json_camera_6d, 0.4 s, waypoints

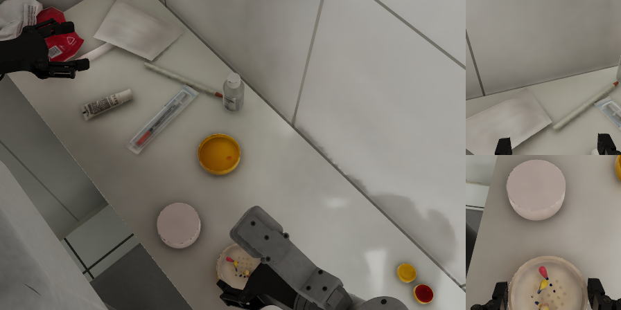R 13 153 649, -54 -10 83, 63 -70 33, 68. L -250 -173 741, 88 -26 41, 42 82 -39, 72. Camera 699, 0 -43 -90
{"right": {"position": [0.013, 0.153, 0.649], "rotation": [-0.551, -0.705, -0.445, 0.632, -0.702, 0.329], "gripper": 0.068}, "left": {"position": [-0.250, -0.173, 0.741], "rotation": [0.233, -0.515, -0.825, 0.424, 0.817, -0.390], "gripper": 0.072}}

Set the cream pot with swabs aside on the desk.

{"right": {"position": [0.012, 0.149, 0.641], "rotation": [-0.551, -0.705, -0.447, 0.632, -0.702, 0.329], "gripper": 0.059}, "left": {"position": [-0.250, -0.173, 0.741], "rotation": [0.233, -0.515, -0.825, 0.424, 0.817, -0.390], "gripper": 0.072}}
